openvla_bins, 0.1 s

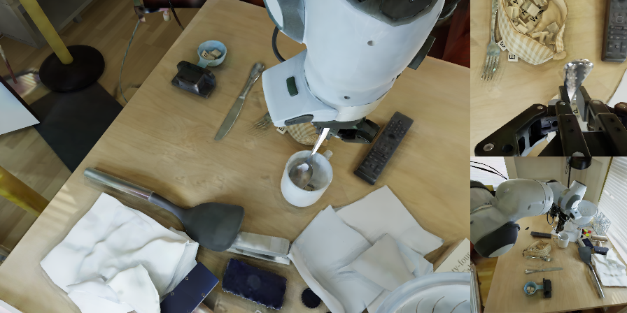R 149 -44 517, 16 21 96, 83 50 -25, 15. Camera 596, 0 -47 -88

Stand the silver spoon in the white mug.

128 129 130 128 128 128 1
